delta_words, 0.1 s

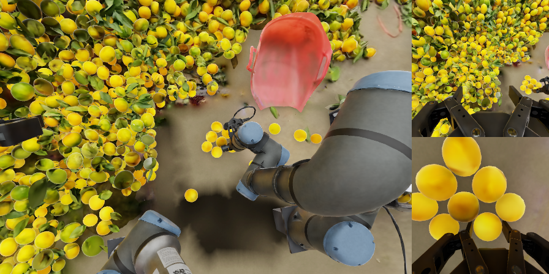R 206 936 155, 0 100 0, 95 0 32, 59. L -303 351 94, -6 87 48, 99 0 13, 88. Camera 958, 8 97 21, 100 -8 0

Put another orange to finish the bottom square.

R right 0 tipaway 0 open 7
